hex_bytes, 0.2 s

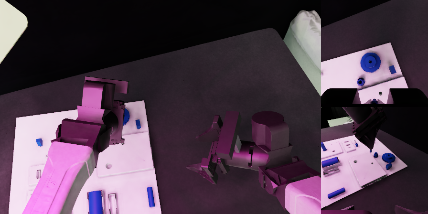R 93 661 217, -86 42 30, 33 0 94, 73. L -115 671 273, 7 83 56, 99 1 -13, 9. Camera 769, 1 89 46, 100 -1 0

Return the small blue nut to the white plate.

8008008008008008000007F485F8A77DD783830FFF
